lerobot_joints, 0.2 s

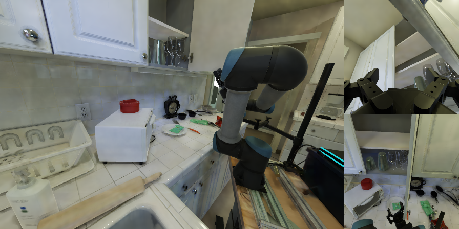R joints -281 -110 139 -311 -57 117, 252 -107 472, 57 6 82, 20 -98 -6, 85. Camera 252 633 429, 30 -90 -31, -94 -33 6
{"j1.pos": -281.0, "j2.pos": -109.8, "j3.pos": 139.2, "j4.pos": -311.1, "j5.pos": -56.8, "j6.pos": 117.0, "grip.pos": 100}

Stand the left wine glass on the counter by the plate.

{"j1.pos": -261.0, "j2.pos": -109.7, "j3.pos": 138.5, "j4.pos": -286.1, "j5.pos": -49.5, "j6.pos": 81.0, "grip.pos": 100}
